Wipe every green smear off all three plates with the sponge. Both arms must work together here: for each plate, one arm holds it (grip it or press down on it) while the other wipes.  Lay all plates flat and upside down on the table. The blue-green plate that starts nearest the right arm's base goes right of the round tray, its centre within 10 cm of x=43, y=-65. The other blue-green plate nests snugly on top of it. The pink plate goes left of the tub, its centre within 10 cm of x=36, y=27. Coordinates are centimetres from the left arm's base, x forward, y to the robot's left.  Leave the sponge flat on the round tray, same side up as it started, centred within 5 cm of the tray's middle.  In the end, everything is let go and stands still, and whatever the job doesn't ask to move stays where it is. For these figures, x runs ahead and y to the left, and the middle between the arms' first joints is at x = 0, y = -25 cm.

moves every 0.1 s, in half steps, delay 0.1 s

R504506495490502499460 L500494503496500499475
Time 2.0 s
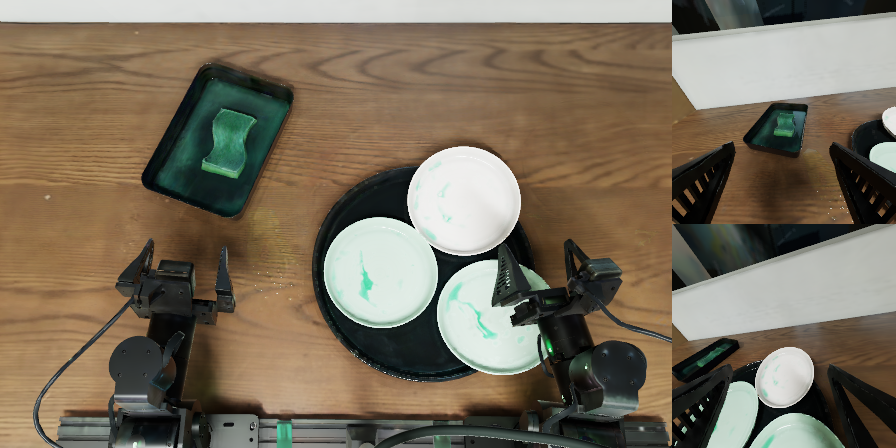C570 R563682309482507598596524516096 L448684310506512599599511493095

R508510491483506498460 L499490507491500498475
R517508478466512497464 L500474521484498497487
R525492468458516493483 L499444531483498496500
R537486463450520491491 L501428551481496494500
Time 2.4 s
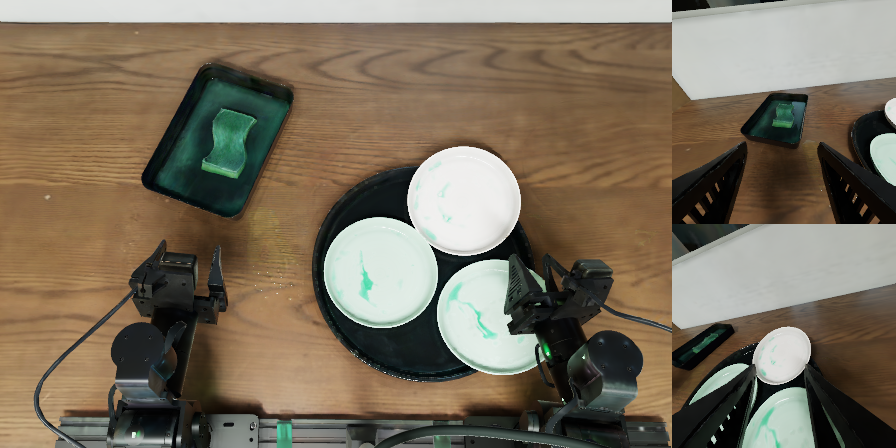C570 R564692304484532593596528506041 L448687312506525597599510492071

R543494463443522490500 L502430565480496493500
R546500463436520492500 L503446582477494493500
R546504463434518493500 L504456593478494494500
R547504464435514496500 L506476609478494494500
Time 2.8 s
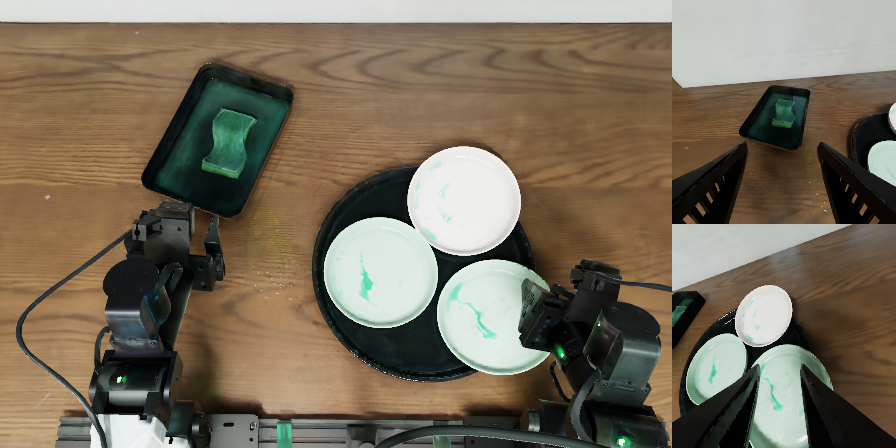C570 R569697294493570571595526484041 L448683323505544590599506492071

R544506464435512499500 L505486619478494494500
R542508467435506505500 L509508627477494496500
R542512467436504510500 L512524630479494497500
R541512472440500514500 L513544631479494497500
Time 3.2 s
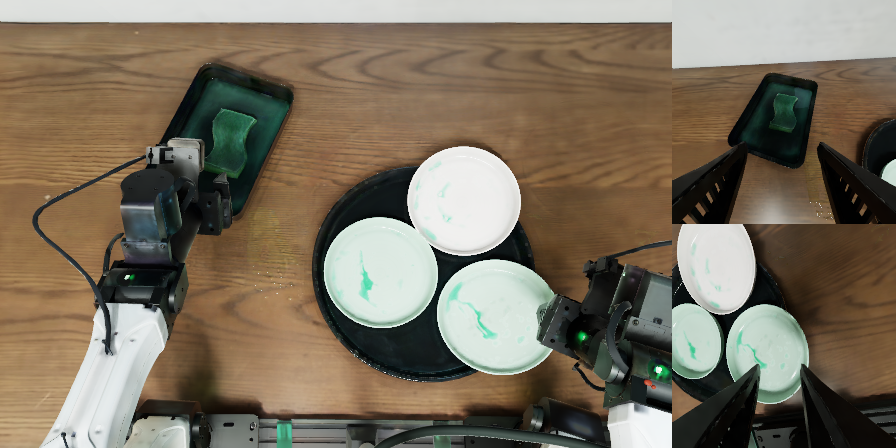C570 R575703284492594532591520465041 L449690342503561579600503493071

R538512475444498515500 L512562630480492499500
R533504486461494511500 L514572621483492498500
R529498494475494507500 L515580611484494500500
R523490504492494501500 L513558586490494499500
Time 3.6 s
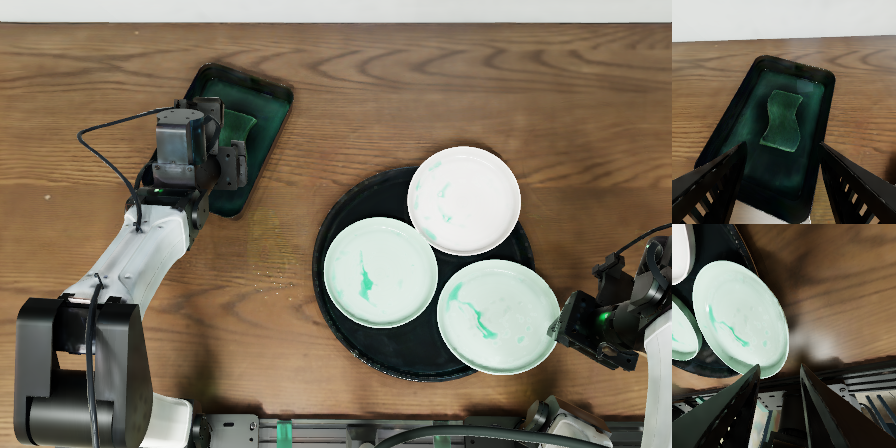C570 R578707279480598501588519457041 L450707359501574567600502496071

R518488510500494497500 L510538567496496499500
R514486512504494495500 L507504546
R514486512505496494500 L507488535507498498500
R514486512504498495500 L508480528508498499500
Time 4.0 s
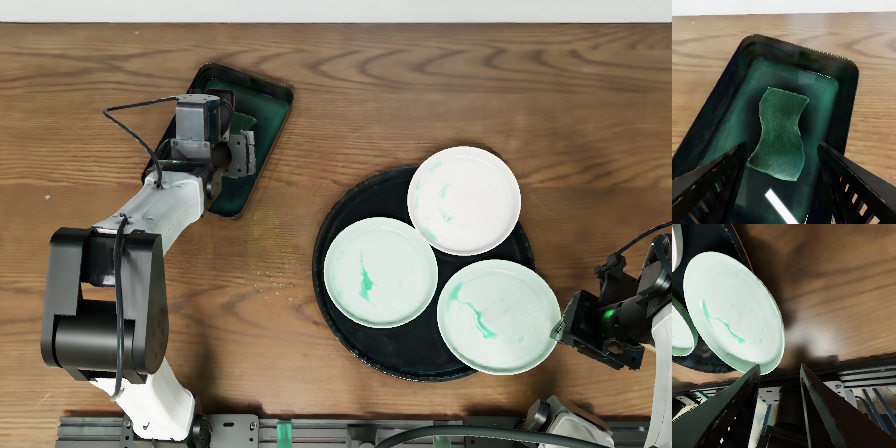C570 R579707278479598499589519458041 L451715364501578563600502497071

R514486512504498495500 L506482527508498499500
R511488509 L506480527508498499500
R506494502 L507482525508498499500
L506486518
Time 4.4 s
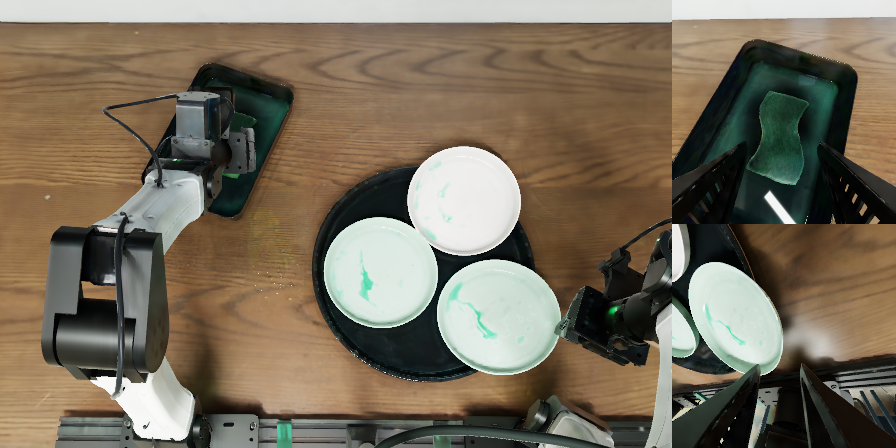C570 R581705280481598501590518459041 L451713366500576565600502498071

L504494511
L500500506
hold
hold
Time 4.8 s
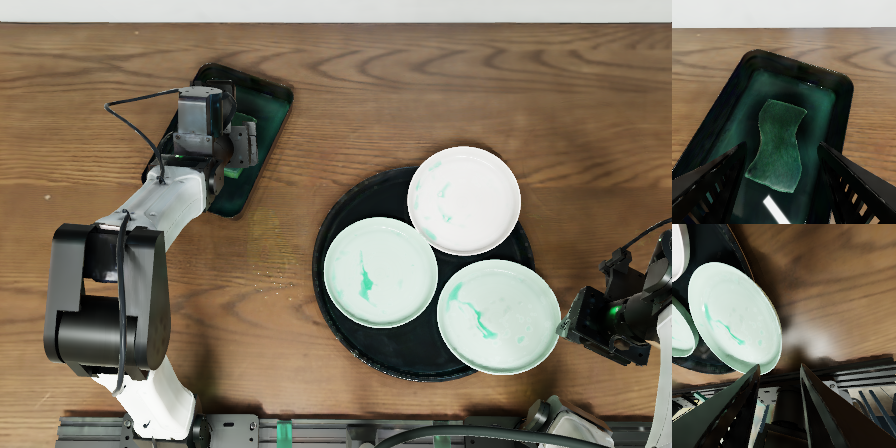C570 R581705280481598501590518460041 L452713367500575566600502498071

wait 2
R496516499499500502500 L488500508500498500500
R491530495499500504500 L473502516497494500500
R488548495500498506500 L470516522499492502500
R482562493498498509500 L472532520500492500500
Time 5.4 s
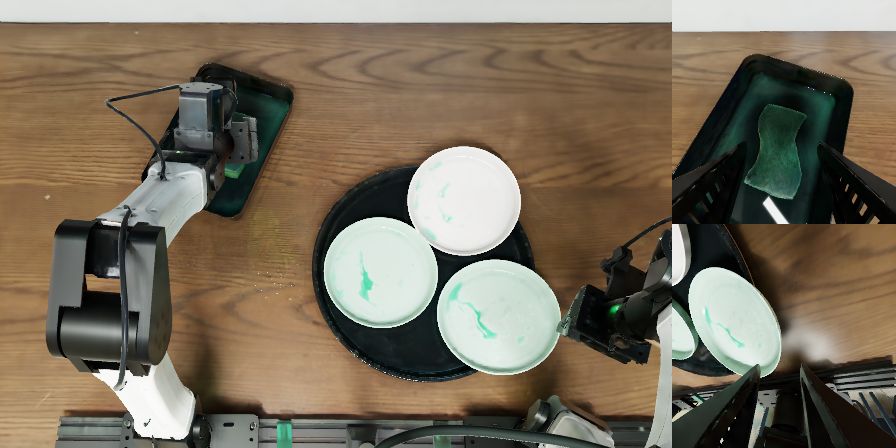C570 R581707281482598503590517460041 L451712370500575567600502499071

R478564489495496509500 L474560499494492500500
R472558486495496509500 L476578482490494499500
R471552485496498507500 L480574474490496499500
R469550487496498507500 L479574469489496501500
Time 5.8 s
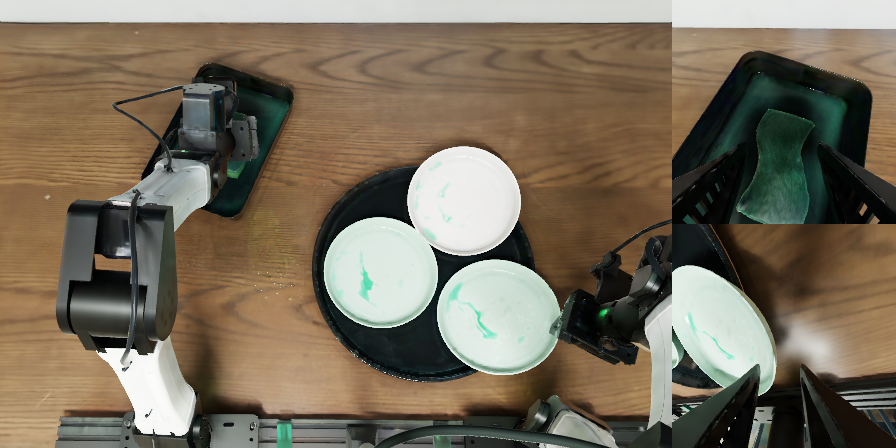C570 R581715281482598503590518461041 L450719373499573568600502500071

R472542486495500509500 L482562469489496501500
R473536485495502509500 L482548471490496499500
R482520493498504506500 L492526482494498500500
R490508499500504506500 L499512492497500500500
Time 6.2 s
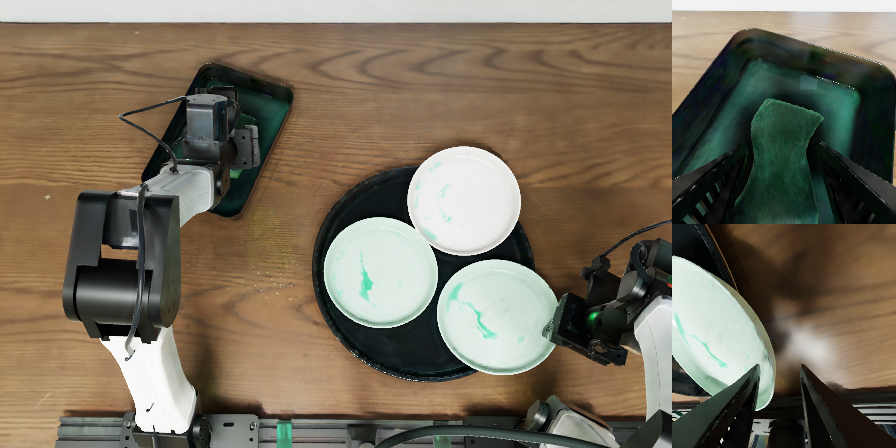C570 R581719281482598503591517462041 L450724372499574567600502500071

R490506499500504506500 L498512490
R490508499500504506500 L494514489
R487506499 L494514489
R487506499 L494514489
R487506499 L494514489
R489506501 L494512489
R490506499 L494512489
R490506496 L494512489
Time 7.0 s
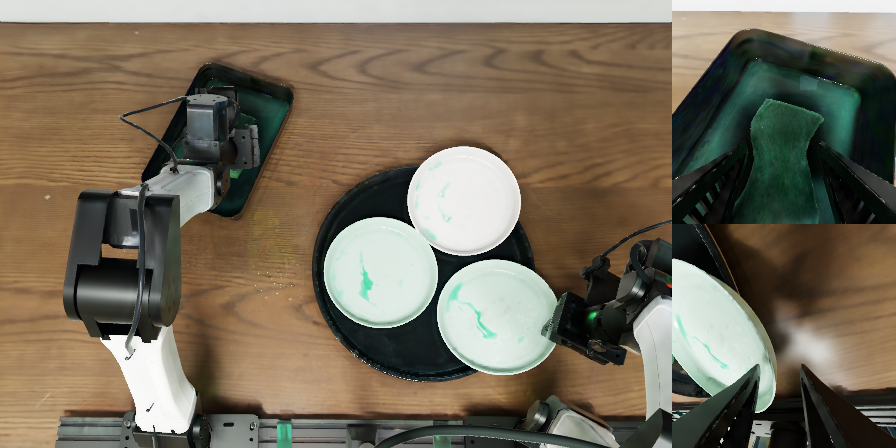C570 R580719282481598504590519461041 L450724373499574567600502500071

R492506493 L495512490
R494506492 L498510490
R497506495 L498508493
R497502497 L500504494
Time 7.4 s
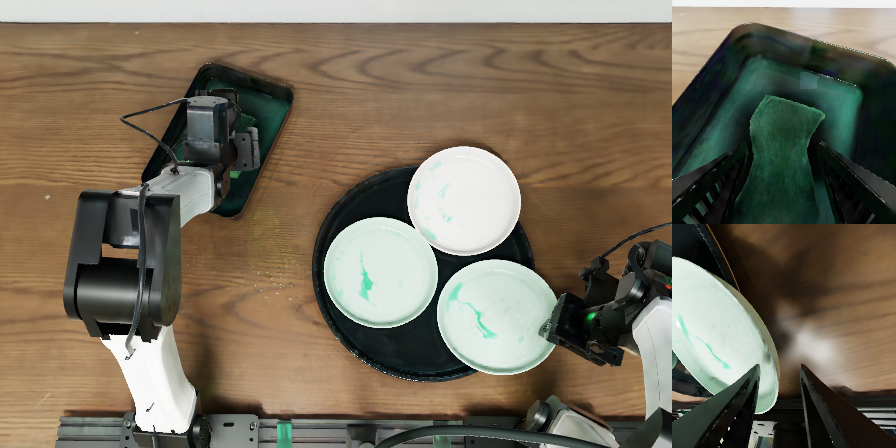C570 R579720281480598503589520460041 L450725372499575566600502500071

R498502499
hold
hold
hold
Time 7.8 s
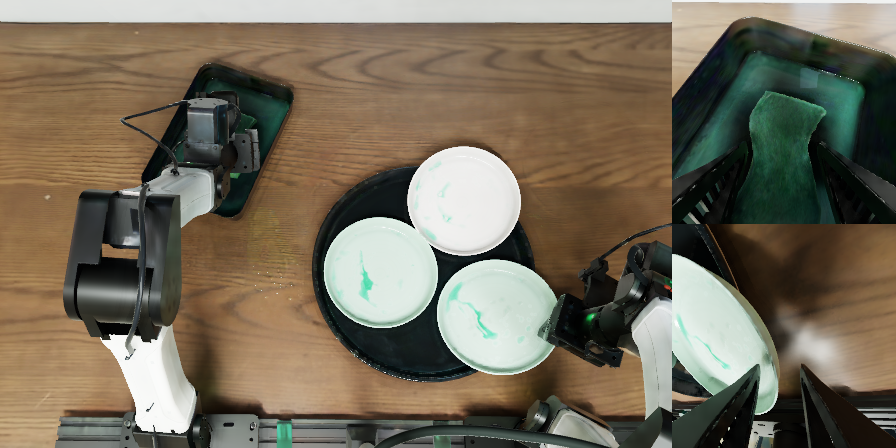C570 R579720281480598503589520460041 L450726371499575566600502500071

hold
L499498502500500500495
L499498502500500500495
L500498500500500500491
L500498500500502500491
L502498501500502500491
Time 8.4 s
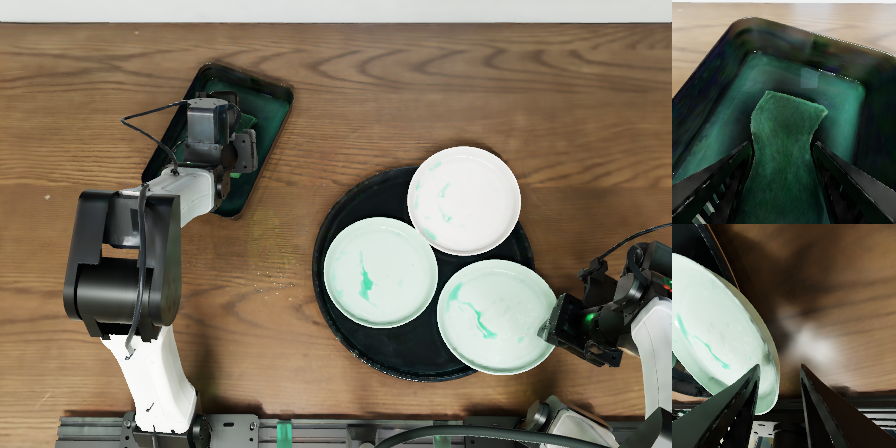C570 R579720281480598503589520460041 L450726371498575566600502500060

L502498501500502500491
L502498501500502500491
L502498501500500500491
L500498503500500500491
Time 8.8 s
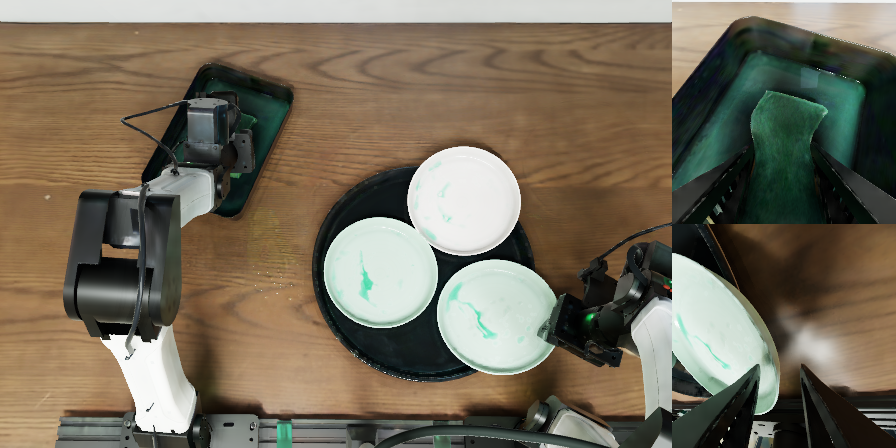C570 R579720281480598503589520460041 L450726371498575566600502500053

L500498503500500500495
L500498503500500500495
L500484503500500500495
L500470503500500500506
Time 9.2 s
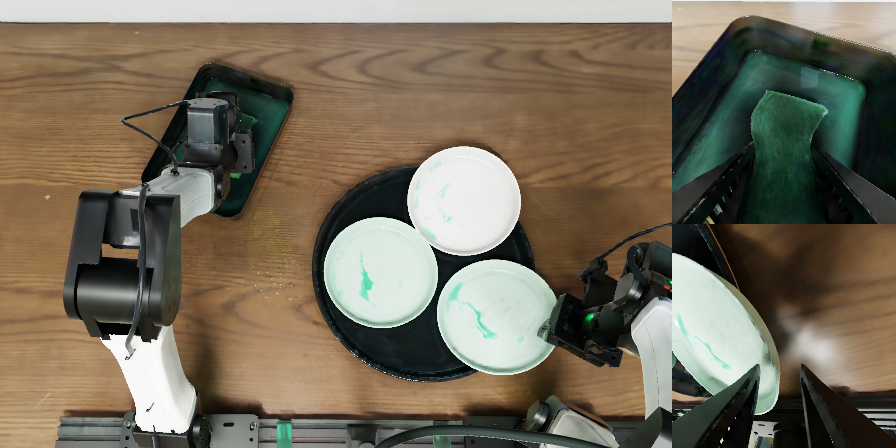C570 R579720281480598503589520460041 L450726371498576565600502500053

L500434503
L502400504
L522380511510506498500
L546364527520514496500
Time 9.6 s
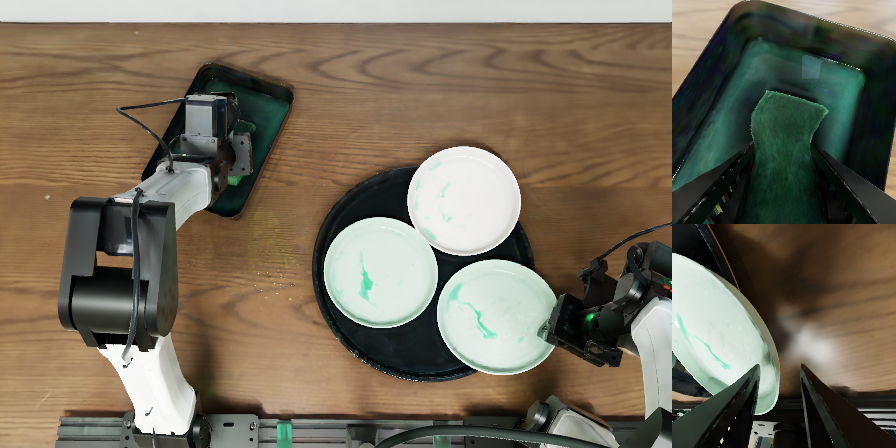C570 R579720281480598503589520460041 L450722367498581558600503500053

L587382522524526494500
L630408512521538491500
L660438493516546490500
L667450481513550488500
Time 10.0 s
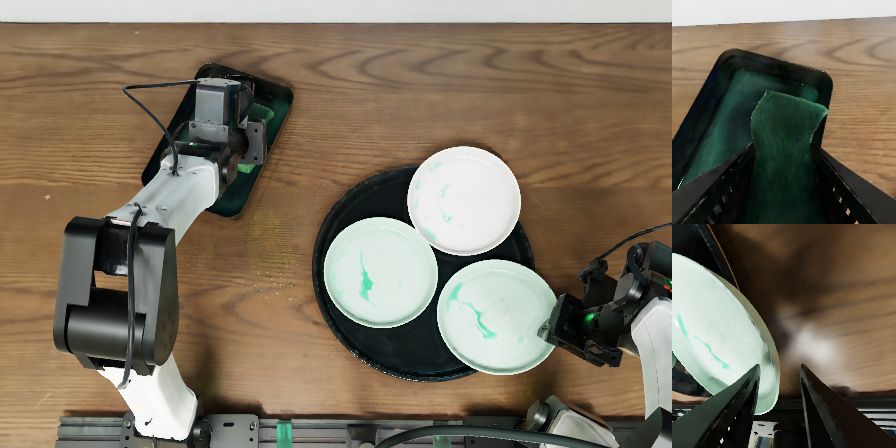C570 R579720281480598503589520460041 L465712367509578562599500486053

L665452471513550488500
L663452462515550486500
L659456448513550488500
L656462434510552488500
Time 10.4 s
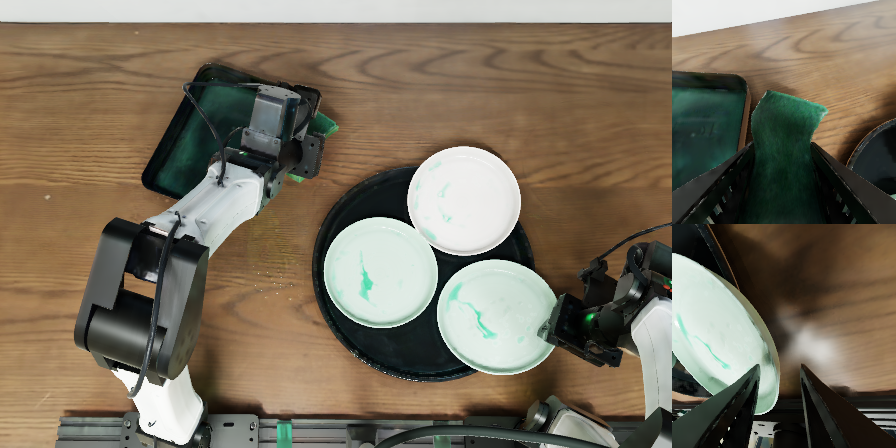C570 R579720281480598503589520460041 L491710361528576559592496461053

L649468420508552488500
L646468415507552485500
L639468407507552485500
L635466400507552485500
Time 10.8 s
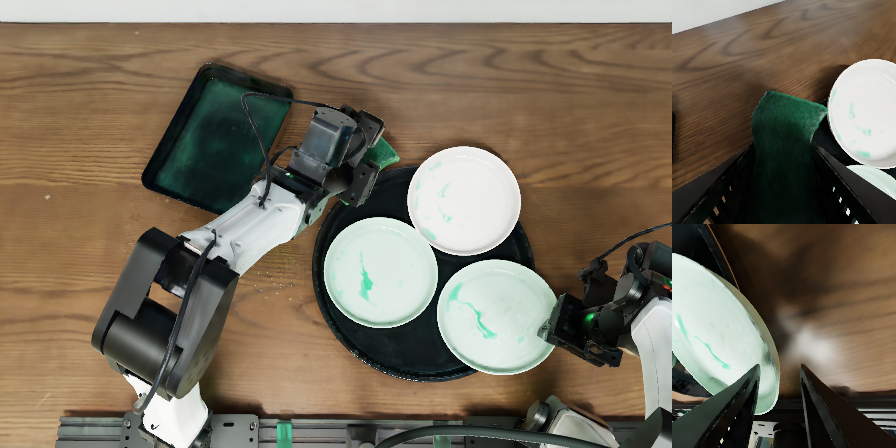C570 R579720281480598503589520460041 L514710348546574549578492438053

L628466389507552485500
L624466382506552484500
L616466376505552485500
L610468370503552484500
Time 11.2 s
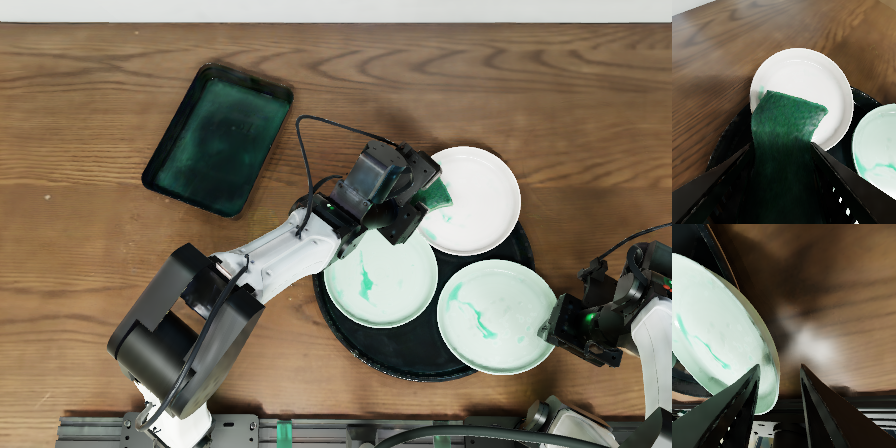C570 R579720281480598503589520460041 L534710330561572535559489420053

L601466365504552483500
L594466359504552483500
L582472360503550484500
L574474363503548484500
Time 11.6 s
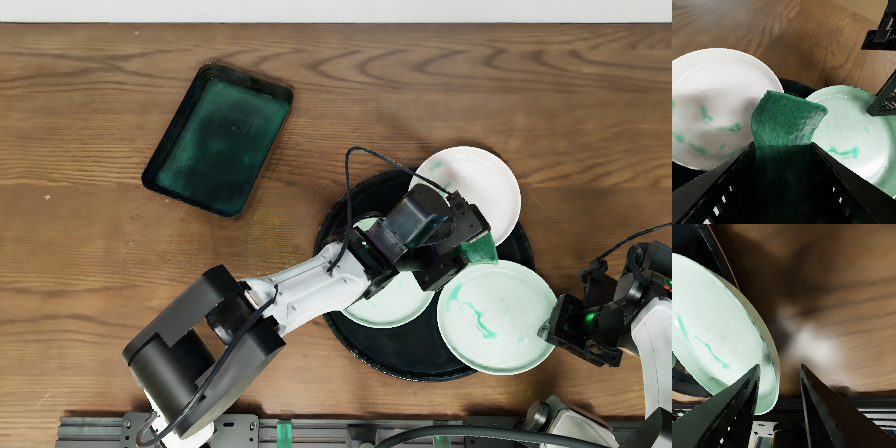C570 R579720281480598503589520460041 L549710309571568517535486408053

L555488391502538486500
L541502416501530487500
L525512450499518492500
L512522468500512497500
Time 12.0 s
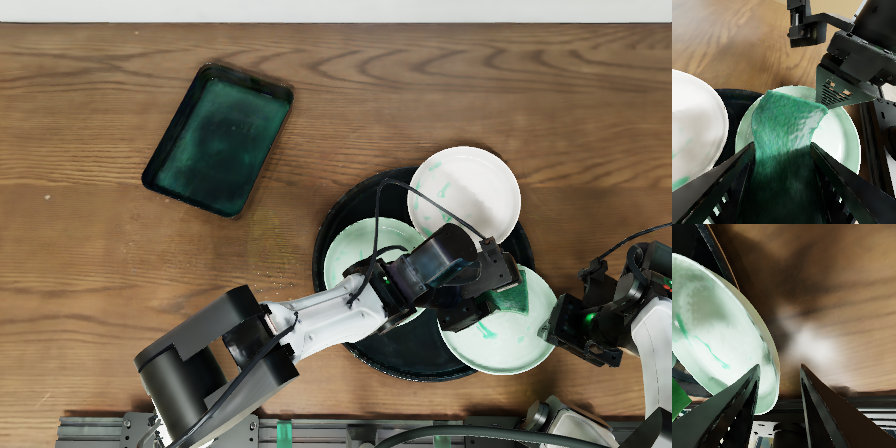C570 R579720281480598503589520460041 L557709296577563506520486403053

L504524477497508500500
L501516480499506502500
L504506483498506499500
L504502483500506497500
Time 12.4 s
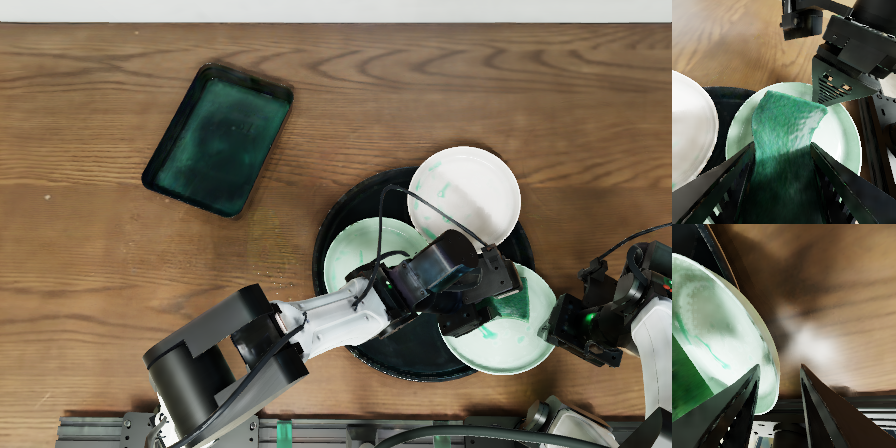C570 R579720281480598503589520460041 L557711295577564505519485403053

L504502483500506497500
L504504483
L503504484
L502502491
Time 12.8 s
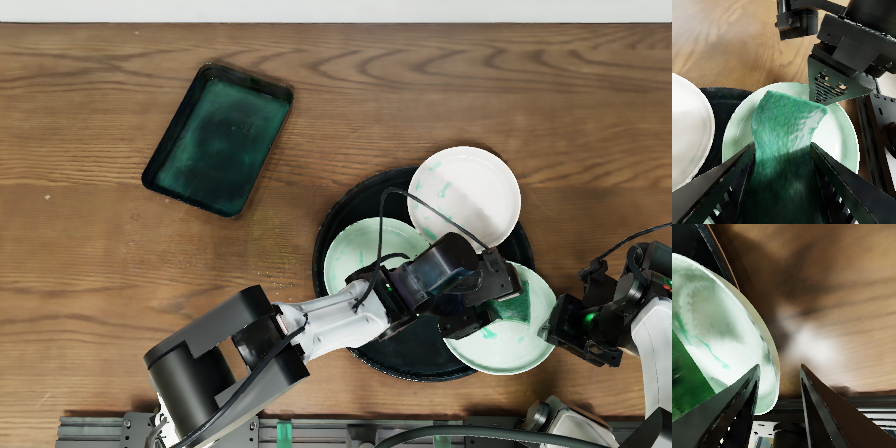C570 R579720281480598503589520460041 L557711293577563504517485403053

L501502496
hold
hold
hold
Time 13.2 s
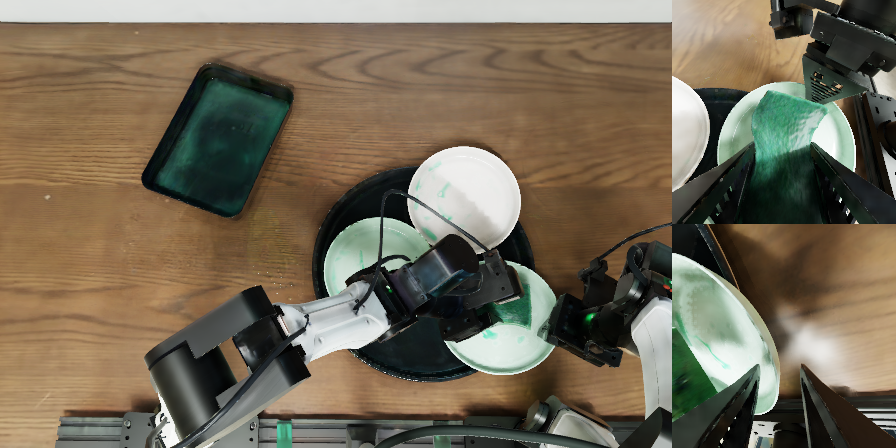C570 R579720281480598503589520460041 L557712293578563503516485403053

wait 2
R500500500500500500460 L506506500
R500500500500500500460 L513514498
R500500500500500500483 L518526497
L521532497500498503500
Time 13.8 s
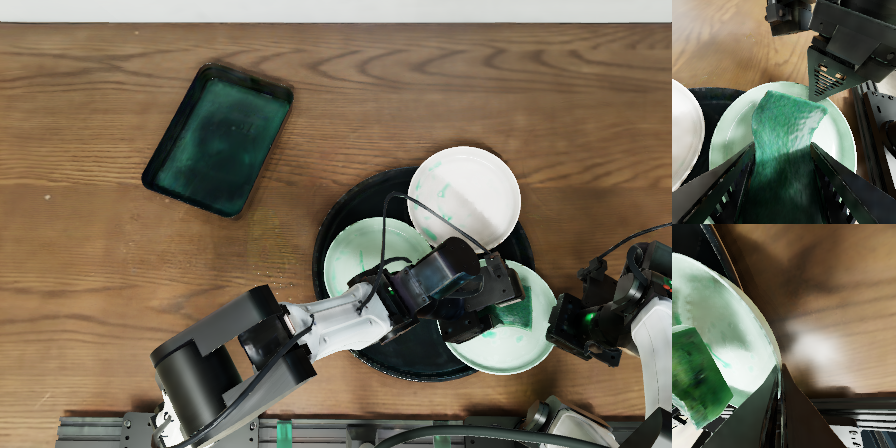C570 R578720281478598504589521460004 L559714291578563502515485402053

L520532501
L522528506502496501500
L519516511502494501500
L515514510502494501500
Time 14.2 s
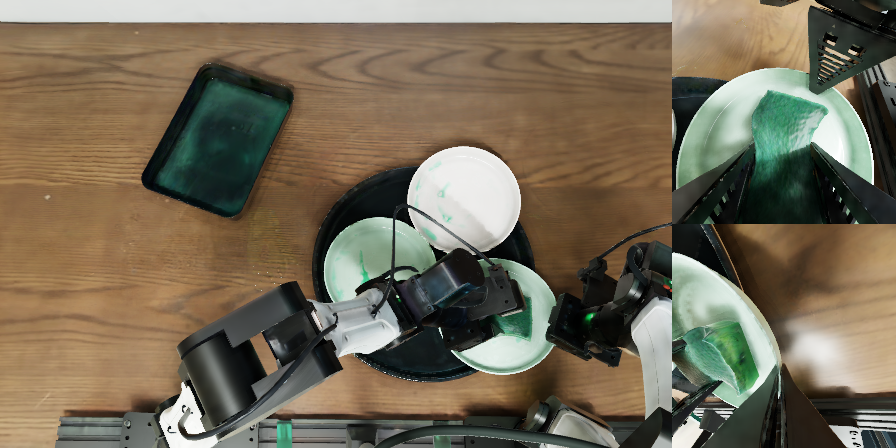C570 R578720281478598504589521460004 L561720290577564501514485402053

L507514517497484500500
L497514521491472498500
L489516504492464501500
L480518483495460503500
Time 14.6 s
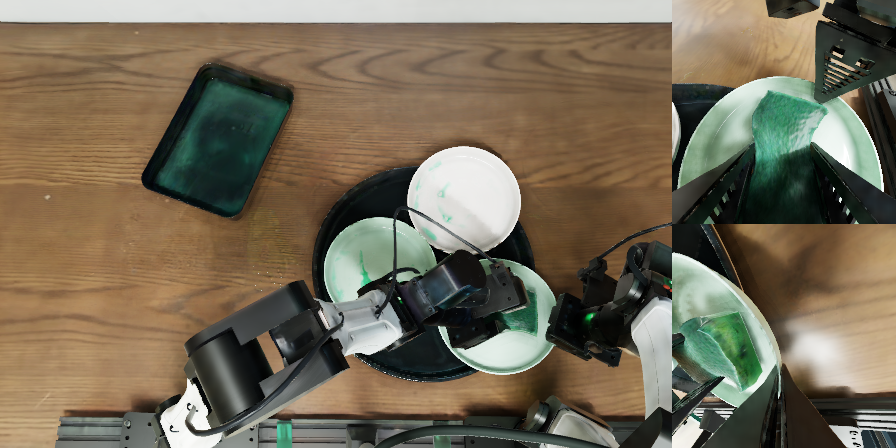C570 R578720281478598504589521460004 L562719292580560507520485403053

L488514474497462513500
L498512469496466520500
L508510488492476522500
L519506506489482519500
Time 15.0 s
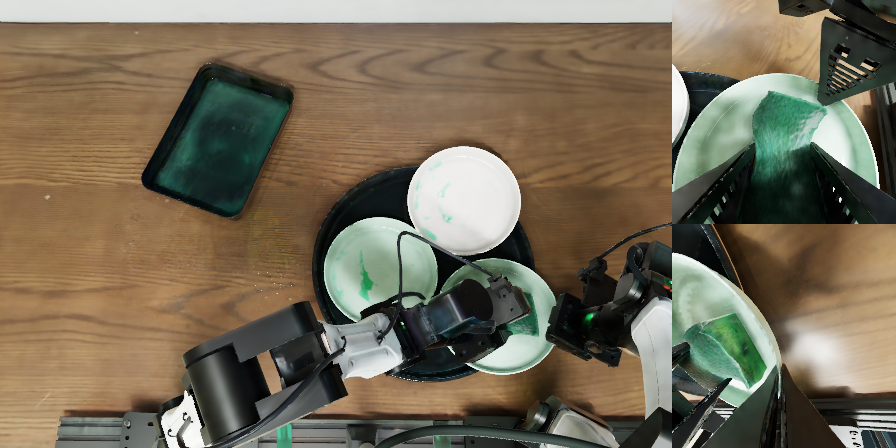C570 R578720281478598504589521460004 L562720289573565520536489407053

L513510525487494512500
L511512542485500505500
L499516544487510497500
L485518542488516490500
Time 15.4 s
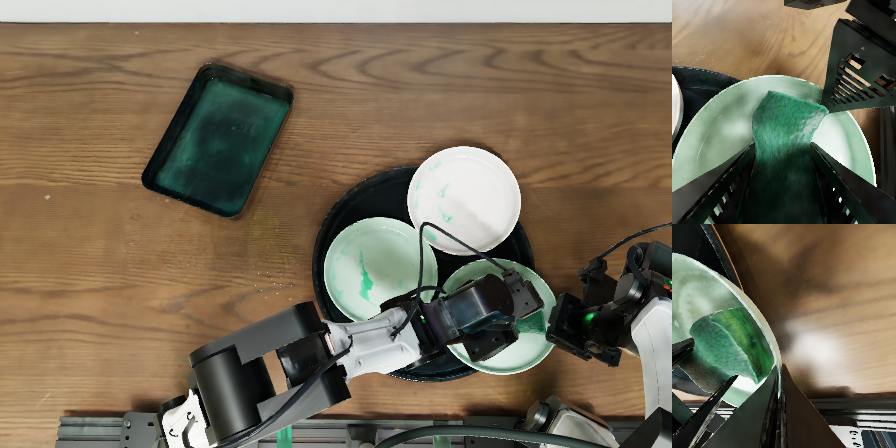C570 R578720281478598504589521460004 L565720291571568515535483408053

L473520522498522487500
L464522498505526485500
L468522470511532494500
L475518452514532499500
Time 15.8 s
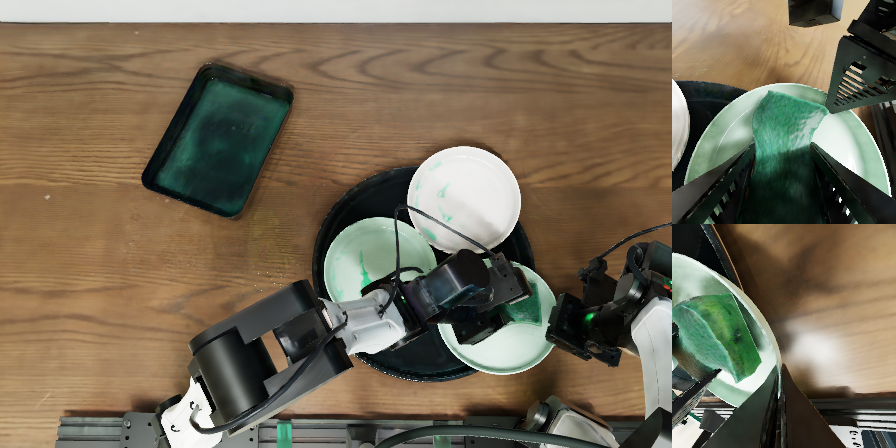C570 R578720281478598504589521460004 L563719293580559508521484404053

L488514453511534509500
L498510456508534515500
L511506472502534513500
L520504489499534504500
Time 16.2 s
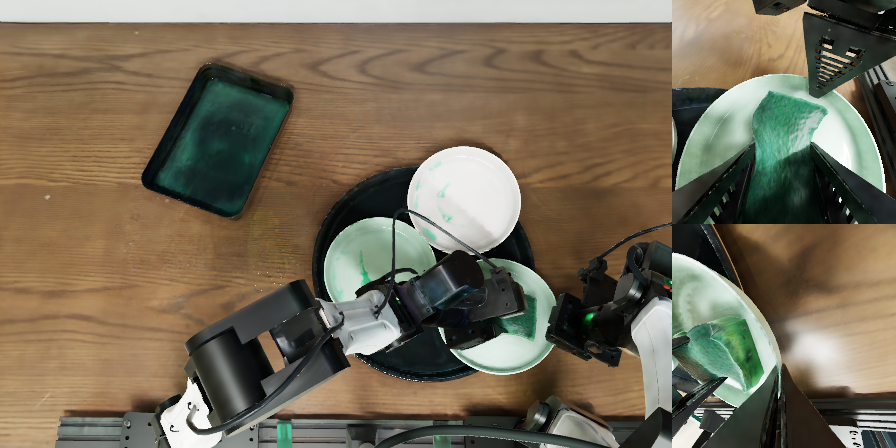C570 R578720281478598504589521460004 L562720290578563500508490401053

L518506507497530500500
L512512526497526497500
L497516531496516499500
L484520534497506500500
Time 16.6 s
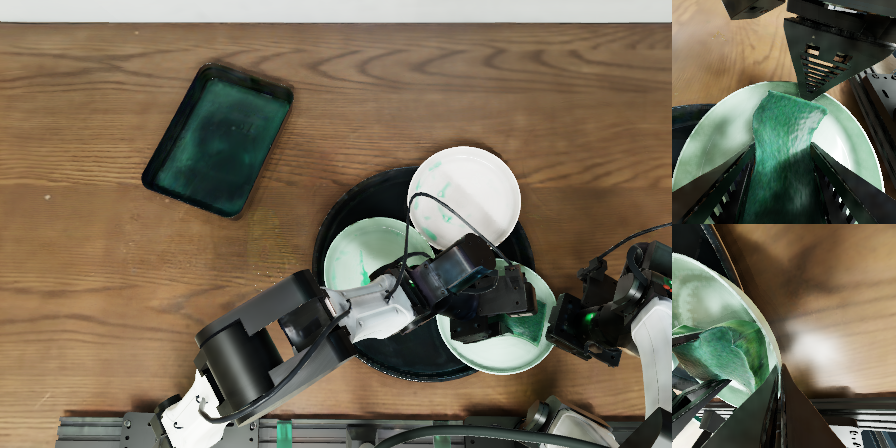C570 R578720281478598504589521460004 L565719290578561488493489401053

L474520520499494504500
L469520508498484506500
L476518495495476509500
L479516484491466513500
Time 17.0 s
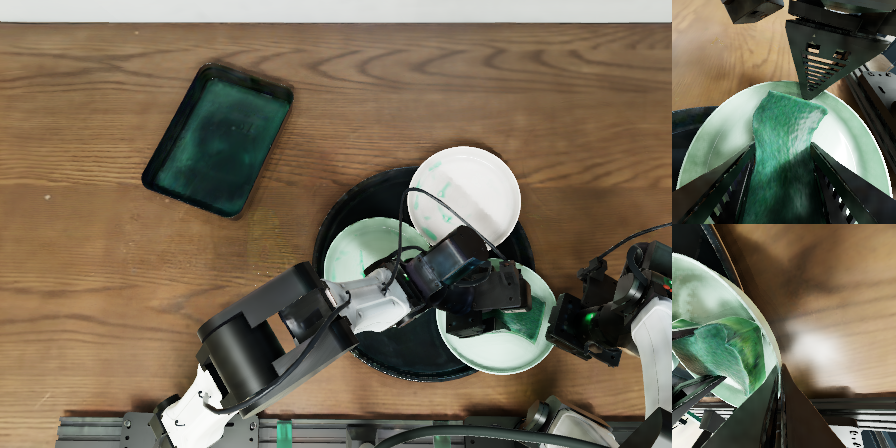C570 R578720281478598504589521460004 L563720291580559489493490401053

L487516494488460516500
L493514502487456515500
L489502506487466512500
L481492507489476509500
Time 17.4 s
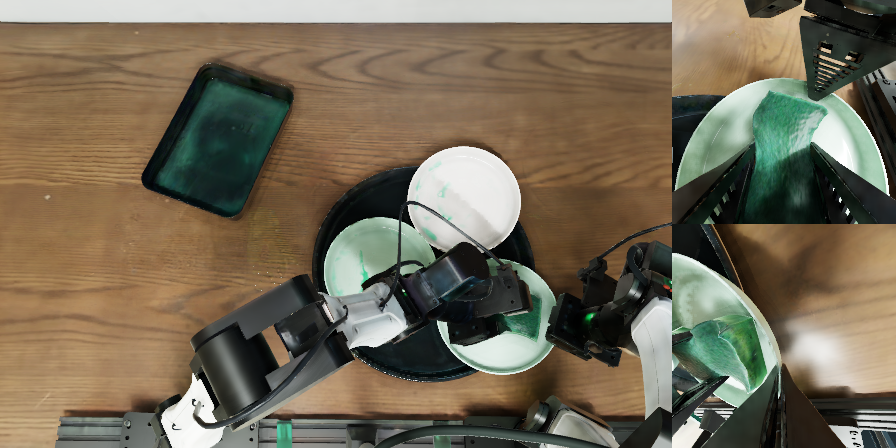C570 R578720281478598504589521460004 L564720291579562500509488401053

L468464509492484506500
L460436513495488503500
L439420521500484503500
L430406532507482498500
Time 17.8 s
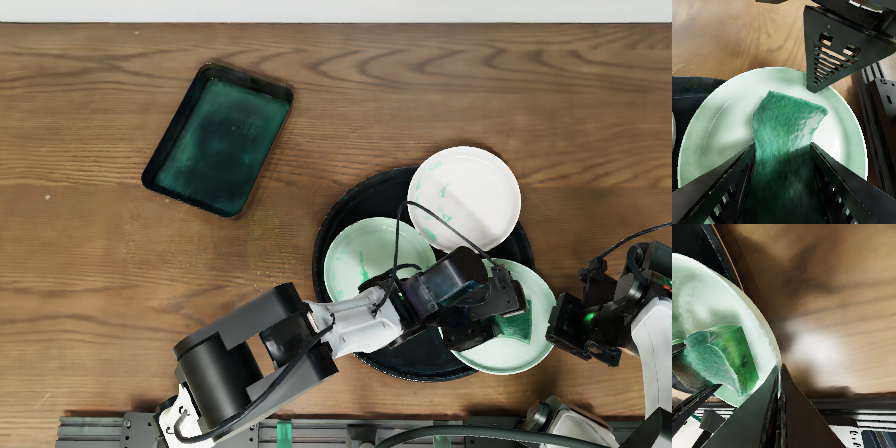C570 R578720281478598504589521460004 L557717289574567499514484402053

L402416542511474499500
L380436544515468505500
L363460542515464513500
L357468543518462516500
